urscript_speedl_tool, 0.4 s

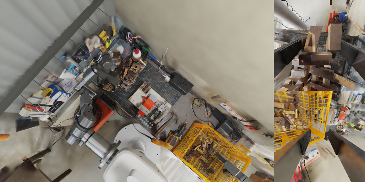R 517 1192 -232, -38 77 52, -65 -62 44, 40. L -215 1421 254, -3 87 -49, -84 24 48, 80. Camera 1533, 0 99 15, 100 0 0

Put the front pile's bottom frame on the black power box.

speedl(in_tool([0.000, 0.000, 0.000, 0.00, 0.00, 0.00]), a=5) # right
rq_move(147) # right
speedl(in_tool([-0.015, -0.124, -0.090, 0.12, -0.08, -0.03]), a=5) # left
rq_move(148) # left
